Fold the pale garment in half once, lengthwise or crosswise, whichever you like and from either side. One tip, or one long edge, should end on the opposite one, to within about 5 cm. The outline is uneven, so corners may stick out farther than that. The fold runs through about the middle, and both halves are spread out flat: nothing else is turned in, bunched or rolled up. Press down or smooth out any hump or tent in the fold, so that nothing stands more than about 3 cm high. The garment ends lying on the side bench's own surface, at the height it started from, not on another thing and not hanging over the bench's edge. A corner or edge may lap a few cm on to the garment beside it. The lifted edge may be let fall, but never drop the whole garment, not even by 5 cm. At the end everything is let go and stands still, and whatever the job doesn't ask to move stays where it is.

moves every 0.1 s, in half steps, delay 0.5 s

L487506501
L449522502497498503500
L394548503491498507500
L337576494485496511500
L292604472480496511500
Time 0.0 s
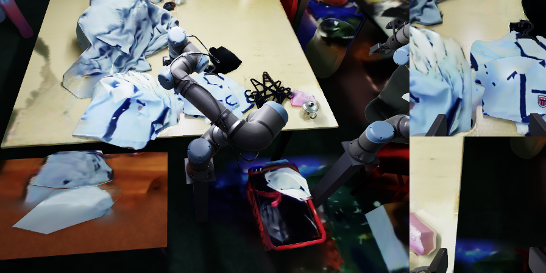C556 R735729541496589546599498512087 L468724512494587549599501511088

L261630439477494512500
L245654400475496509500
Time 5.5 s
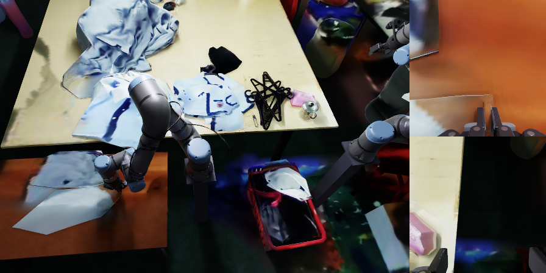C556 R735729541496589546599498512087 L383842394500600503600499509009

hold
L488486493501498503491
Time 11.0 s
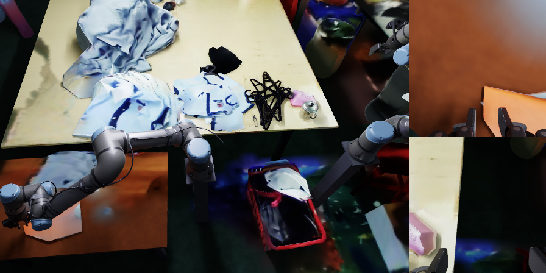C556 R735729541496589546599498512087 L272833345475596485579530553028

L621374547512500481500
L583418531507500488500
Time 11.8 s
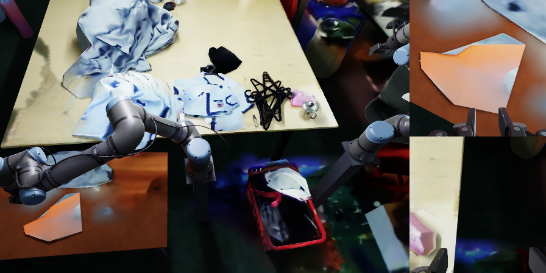C556 R735729541496589546599498512087 L311785359500600500583500555028

hold
hold
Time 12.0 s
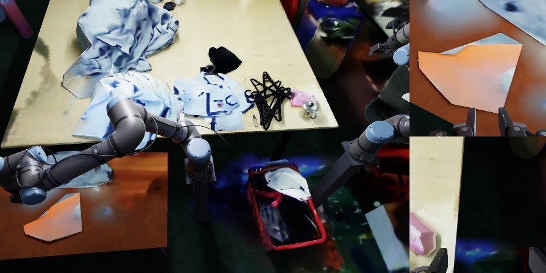C556 R735729541496589546599498512087 L311785359500600500583500555028

hold
hold
hold
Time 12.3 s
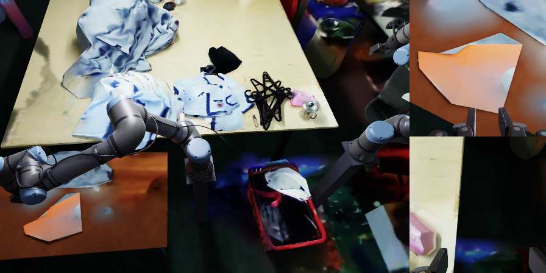C556 R735729541496589546599498512087 L311785359500600500583500555028

hold
hold
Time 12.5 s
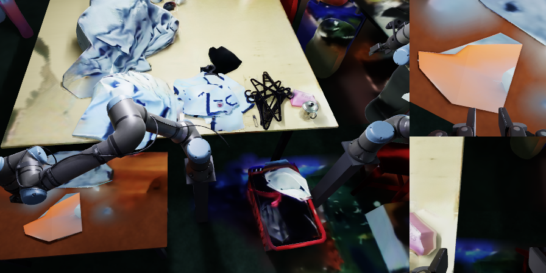C556 R735729541496589546599498512087 L311785359500600500583500555028

hold
hold
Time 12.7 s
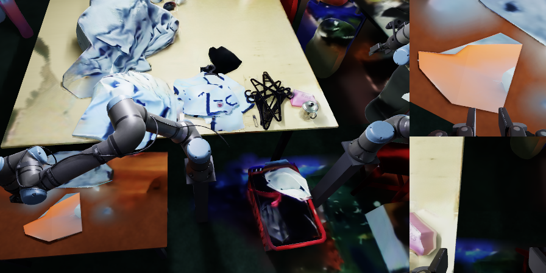C556 R735729541496589546599498512087 L311785359500600500583500555028

hold
hold
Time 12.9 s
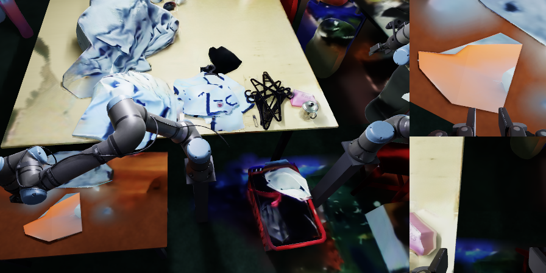C556 R735729541496589546599498512087 L311785359500600500583500555028

hold
hold
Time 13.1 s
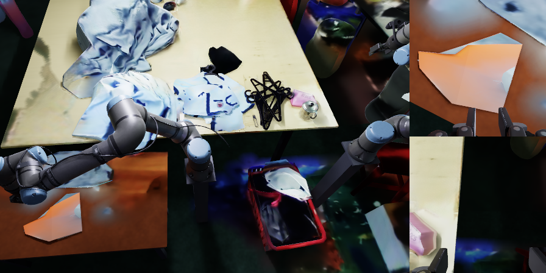C556 R735729541496589546599498512087 L311785359500600500583500555028

hold
hold
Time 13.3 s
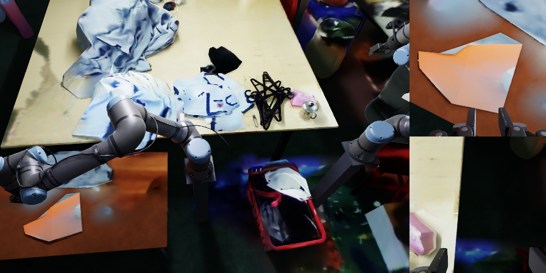C556 R735729541496589546599498512087 L311785359500600500583500555028

done
